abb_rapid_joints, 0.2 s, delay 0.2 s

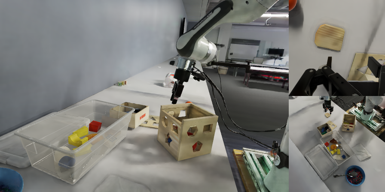R joints -22 0 -15 -136 21 139 -63, 433 -276 78, 18 15 -97, -22 97 10, 72. Camera 365 607 357, 23 -93 -29, -96 -26 8
MoveAbsJ [-21.6,0.3,-15.2,-135.9,20.5,138.7,-63.0], vmax, fine, tool0;
g_MoveTo 72.3;

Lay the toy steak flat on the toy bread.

MoveAbsJ [-17.8,0.6,-11.6,-131.3,15.8,131.8,-65.1], vmax, fine, tool0;
g_MoveTo 72.2;
